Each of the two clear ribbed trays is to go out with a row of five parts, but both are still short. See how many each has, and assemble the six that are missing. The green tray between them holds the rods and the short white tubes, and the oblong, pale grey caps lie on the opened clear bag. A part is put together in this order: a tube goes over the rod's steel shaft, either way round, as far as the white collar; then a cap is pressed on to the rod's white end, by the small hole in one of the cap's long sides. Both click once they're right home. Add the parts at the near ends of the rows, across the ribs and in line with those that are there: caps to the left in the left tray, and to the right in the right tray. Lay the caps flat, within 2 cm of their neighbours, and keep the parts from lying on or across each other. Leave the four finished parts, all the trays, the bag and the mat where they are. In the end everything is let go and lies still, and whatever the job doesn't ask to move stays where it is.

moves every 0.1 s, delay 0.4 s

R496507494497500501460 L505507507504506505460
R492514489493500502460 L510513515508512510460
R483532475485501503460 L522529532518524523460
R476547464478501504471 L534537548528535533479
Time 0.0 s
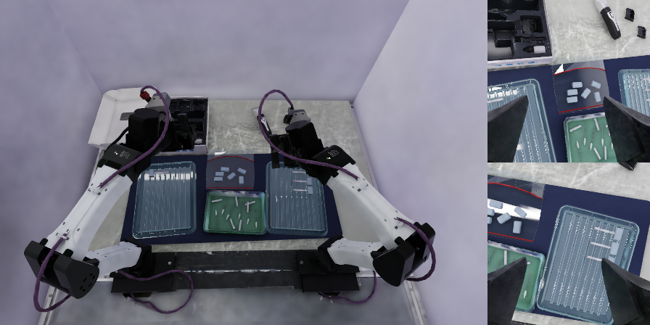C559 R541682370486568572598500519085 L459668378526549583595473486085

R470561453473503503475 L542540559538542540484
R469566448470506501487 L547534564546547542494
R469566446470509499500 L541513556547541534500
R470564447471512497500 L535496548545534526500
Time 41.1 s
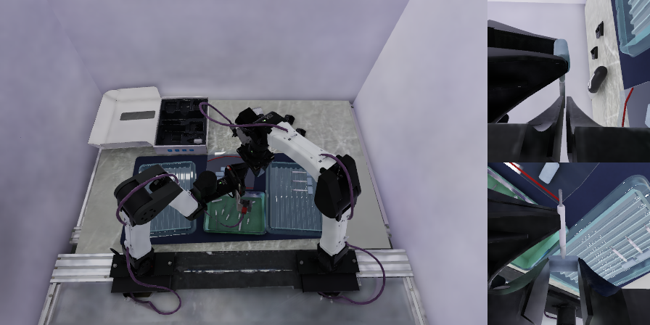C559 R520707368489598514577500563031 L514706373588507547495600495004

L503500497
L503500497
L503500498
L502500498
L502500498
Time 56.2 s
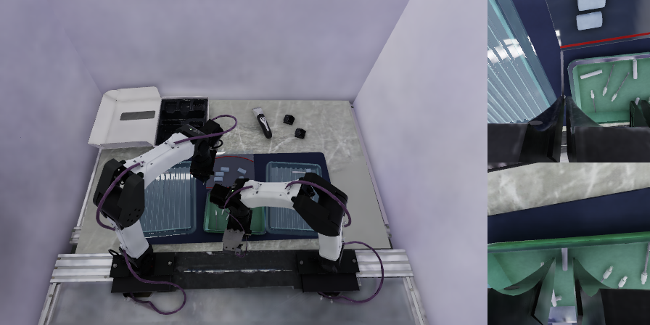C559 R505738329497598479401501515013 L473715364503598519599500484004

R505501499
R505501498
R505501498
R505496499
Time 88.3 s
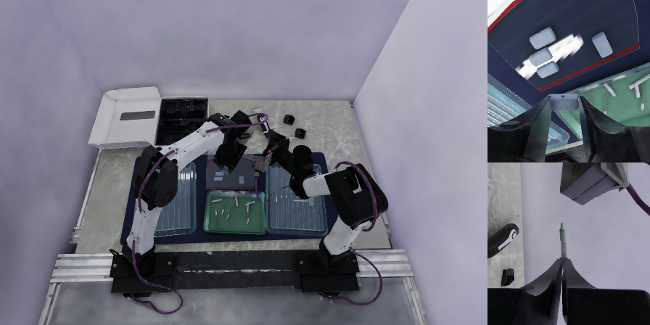C559 R522697401431506572497400505004 L488713374509598518586501449031

R443504466500483502496 L499494493497505500490
R463497475501488503496 L500494495498504499490
R477496482501492503496 L501494495498503499490
R489498489500496502496 L501494496498503499490
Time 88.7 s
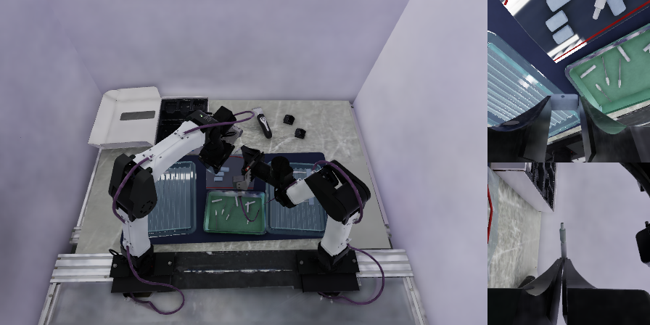C559 R499706387416510553493401508004 L481706370510598517582502443031

R495499493 L501494496498503498490
R497499495 L502494497
R497499496 L502494499
R498499496 L502494501
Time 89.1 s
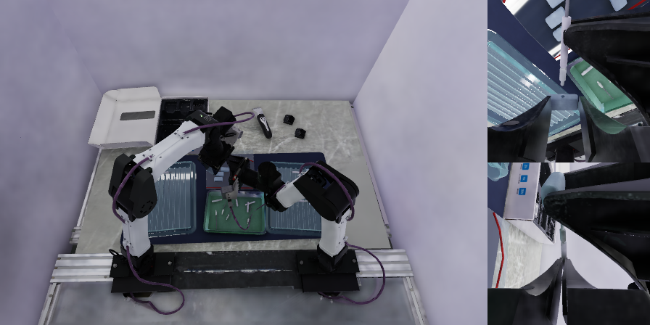C559 R489705381411508545494400506004 L481706369510598516581502442031

R498499496 L502495502
R498499497 L501496502
R499500497 L500498501
R499500498
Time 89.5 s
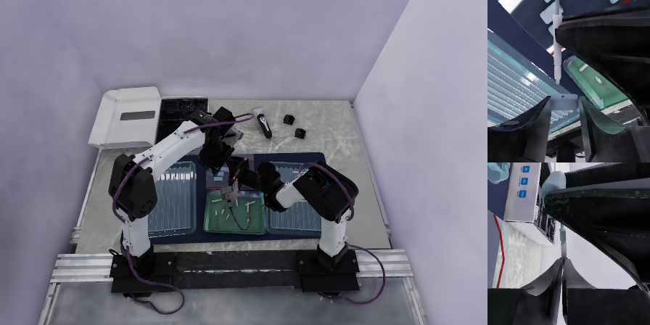C559 R489705381411508545494400506004 L481706368511598514580500440031

hold
hold
hold
hold
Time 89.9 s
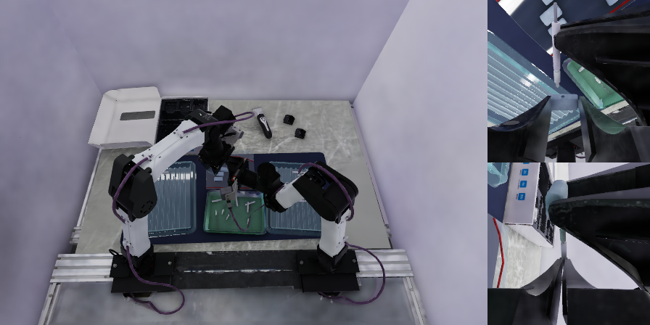C559 R489705380410507544495400506004 L482705368512598514580499440031

hold
hold
hold
hold
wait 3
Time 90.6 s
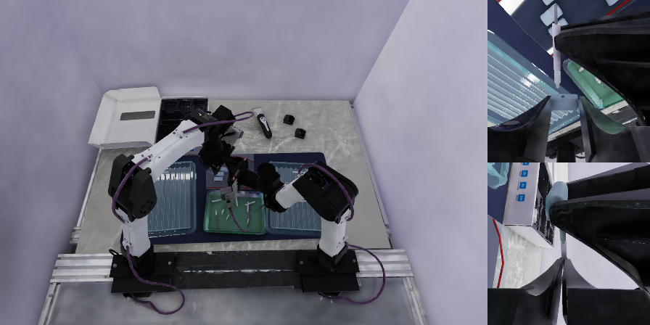C559 R488705380410507544495400507004 L481705368512598515580499440031

R501501497
R501501494500499500496
R501501493
R500501493
R501501494
R502500496
R503500498
R503500498
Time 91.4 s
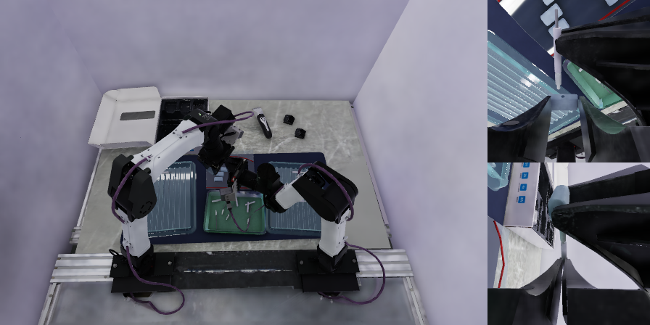C559 R488705379410507543495400507004 L481705368512598515580499440031

R503500499
R503500499
R502498499
R501497500
R501496500
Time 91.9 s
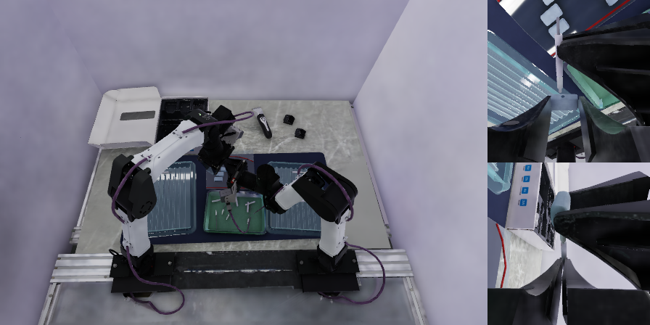C559 R488706378410508542495400507004 L481705368512598515580499440031

R500496500
R500496500
R500497500
R500497500
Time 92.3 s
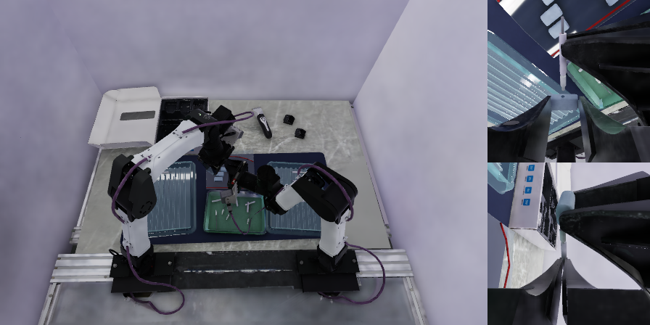C559 R488706377410508542494400507004 L481705368512598515580499440031

hold
hold
hold
hold
hold
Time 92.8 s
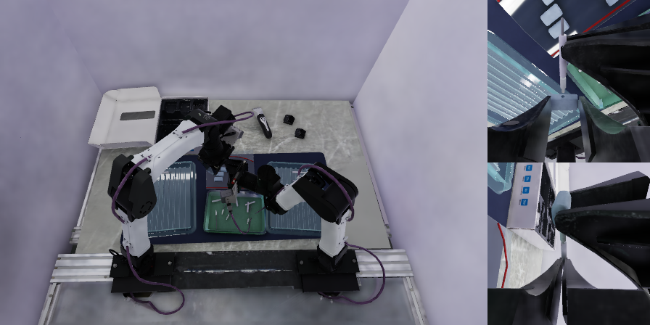C559 R488705377410507542495400507004 L481705368512598515580499440031

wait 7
R501502501
R501502502
R500502500
R499502500
R497502498500499500496
R496502496
R493502493500497500496
R492502491500497500496
R488502487500495500496
R485502483500493500496
R485501484500493500496
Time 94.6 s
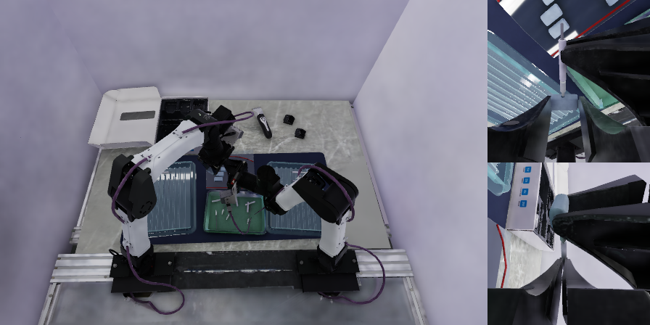C559 R487705377410507542495400506004 L481705368512598515580499440031

R487501485500493500496 L502499503
R493501492500495500496 L503499504
R498500498500497500496 L504499505
R498501498500496500496 L504499505
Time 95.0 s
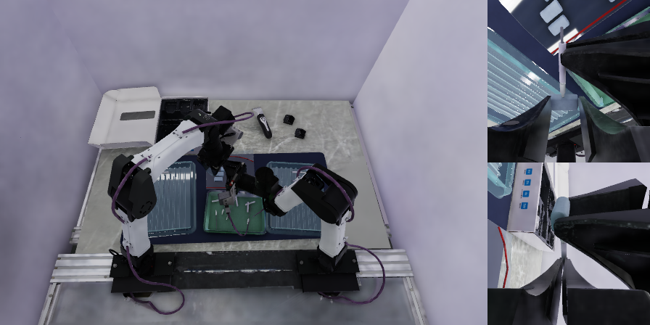C559 R486705375410507542495400506004 L481705367511599513580499440031

R497501498500496500496 L504499505
R497501497500496500496 L503499504
R496500496500496500496 L502499503
R495501495500495500496 L502499502
R495501495500495500496 L502499502
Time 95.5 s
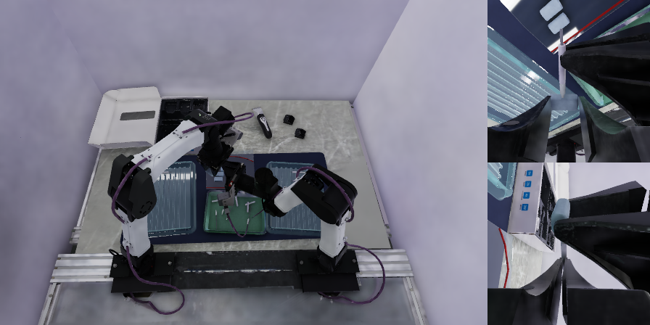C559 R486705375410508543495400506004 L481705368511598514580499440031

R495500495500496500496 L502499502
R495500495500496500496 L501499502
R495501495500496500496 L501499502
R495500495500496500496
R495500495500496500496
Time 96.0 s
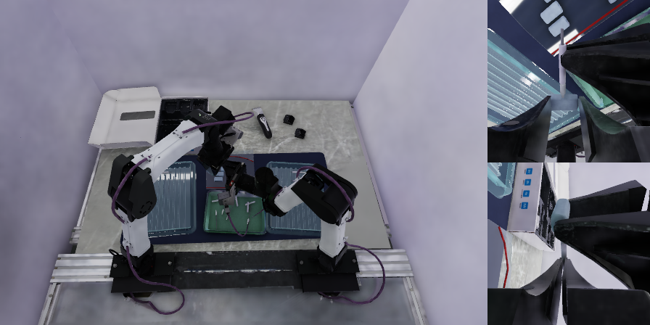C559 R486705376410508543495400506004 L481705368511598514580499440031

R495500496500497500496
R496500497
R497500498
R497500498
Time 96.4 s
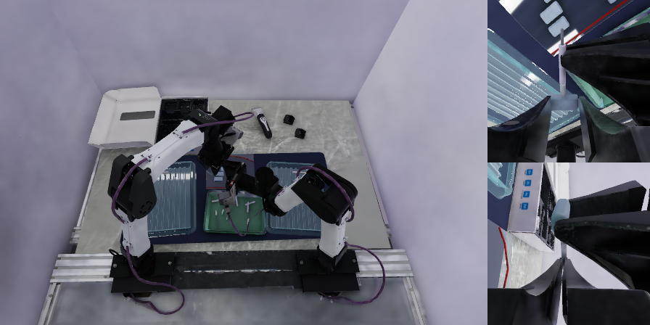C559 R486705375409508541495400507004 L481705368511598514580499440031

R497500499
R498500499
R498500499
R498500499
R498500499
R498500499
R498500499
R498500499
R498500499
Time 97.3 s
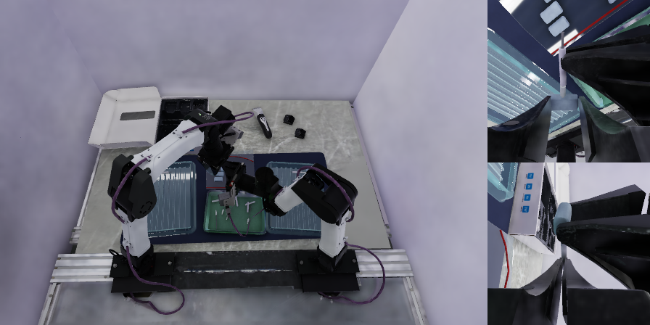C559 R486705375409508540495400507004 L481705368511598514580499440031

R504500506500499500516 L499500497
R509500513500499500516 L496500494
R513500512500499500514 L496500494
R521499517501505500500 L492501488
R528498514497507501500 L489502482497500503490
R535498511494509500500 L485503476496500504490
R539503504478513500500 L472506473495504505490
R543506502464518500500 L462508473494508505490
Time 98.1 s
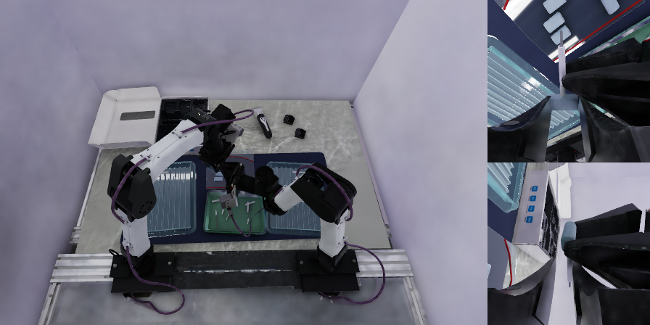C559 R485706373406508532494400507019 L483704371514597519580500440030

R539514497447524499500 L443517478493518507490
R537528494435528497500 L429524486493526508490
R537545492426533493500 L421531492492534507490
R537551492424537490500 L420535494492540506490
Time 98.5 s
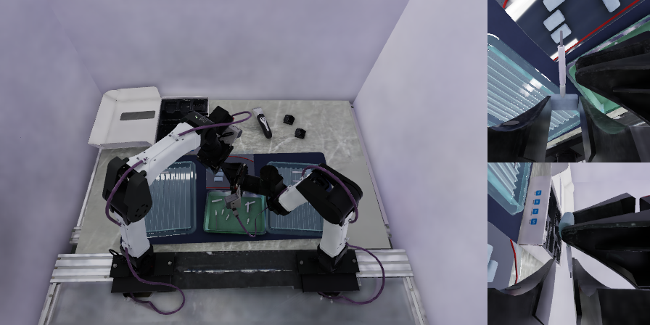C559 R488704370405509529496402518019 L479705368514597519579500439031

R539549493426543488500 L423535494493544503490
R542546490429547487500 L425535494493546501490
R544544486433551485500 L431532493495546498490
R545540484437554484500 L436531494496546496490
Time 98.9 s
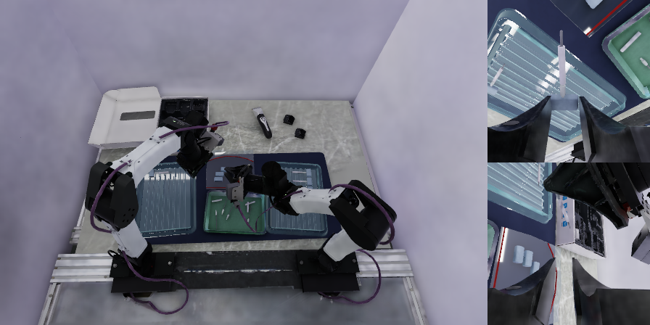C559 R491705363409528529500427569019 L456713369511598514566503425031

R545537483441559482500 L453527490495540495490
R546537482444562480500 L469524487495534495490
R547541480448567477500 L490520483492525495490
R549540479453569474500 L503518478490517495490
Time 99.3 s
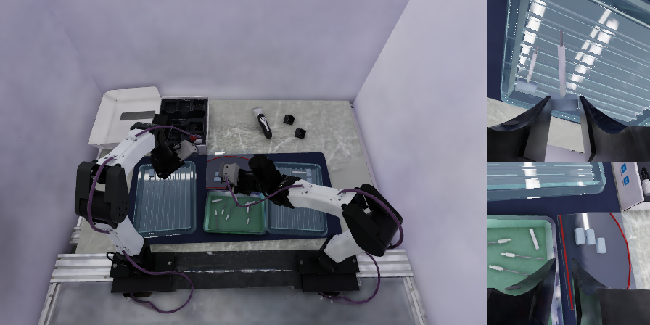C559 R494712356422556528521482596019 L430722373513599510538505408031

R549535478461572472500 L509515475489511495490
R548531480469573470500 L510513474489507495490
R548527483478572468500 L509512473488505496490
R548525485486570467500 L509512472487504496490
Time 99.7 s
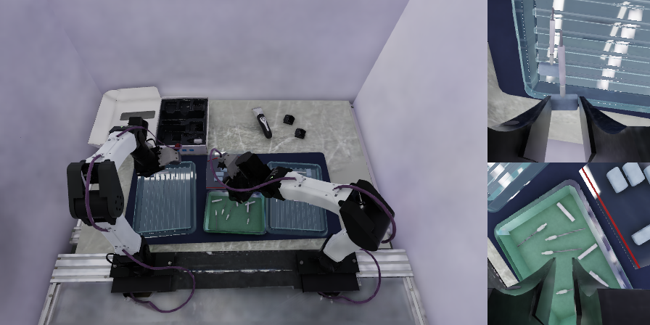C559 R497720346444580521563524574019 L420725376515598511516509402031

R547520493494559469500 L508511473488502497490
R545514500500548473500 L506508477490501497490
R541507510505534478500 L503505481492500498490
R536503516507523482500 L502501489495500499490
